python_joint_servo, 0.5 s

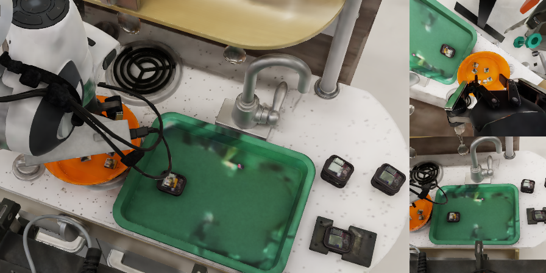R joints 15 45 1 -124 8 173 -27, 518 143 75, 5 5 -100, -56 83 1, 64. Camera 153 -209 954, 44 18 -88, 38 -93 0
arm.servo_j([0.261, 0.783, 0.010, -2.169, 0.138, 3.012, -0.469])
arm.gripper.move(0.064)

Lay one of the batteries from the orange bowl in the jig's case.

arm.servo_j([0.285, 0.785, -0.014, -2.167, 0.138, 3.001, -0.438])
